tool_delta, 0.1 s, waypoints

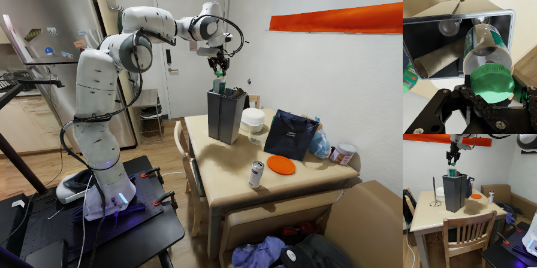R 114 236 1013, 20 96 22, -73 0 68, 60. Camera 693, 0 56 83, 100 0 0

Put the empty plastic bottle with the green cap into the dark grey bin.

R529500546500498501460
